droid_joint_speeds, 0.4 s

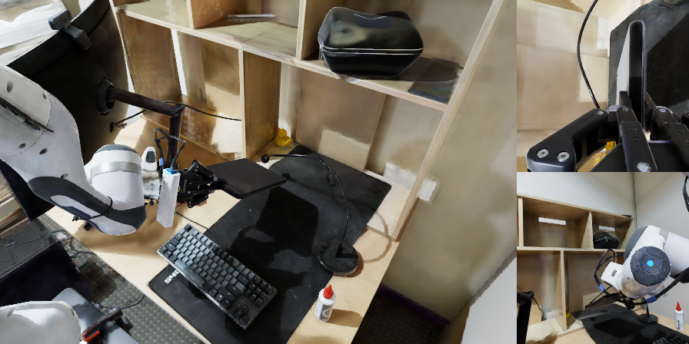R joints 46 -1 -29 -149 -114 128 46, 549 16 249, 78 -52 -35, -39 3 -92, 15. Camera 66 -426 886, 61 41 -68, 55 -83 0

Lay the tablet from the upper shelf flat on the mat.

[-0.13, 0.31, -0.06, 0.11, -0.23, 0.19, 0.26, 1.00]
